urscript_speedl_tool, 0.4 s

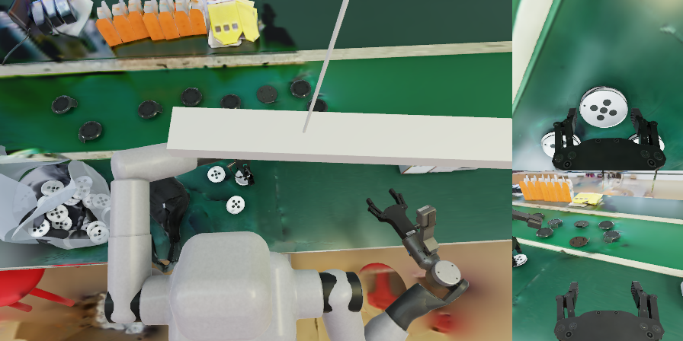R 384 896 247, -38 25 89, 92 1 39, 72. L -41 1082 386, 0 100 0, 58 0 -82, 72. Camera 1111, 0 94 35, 100 0 0

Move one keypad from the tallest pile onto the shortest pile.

speedl(in_tool([0.000, 0.000, 0.000, 0.00, 0.00, 0.00]), a=5) # right
rq_move(0) # right
speedl(in_tool([-0.001, 0.001, 0.006, 0.00, 0.00, 0.00]), a=5) # left
rq_move(0) # left
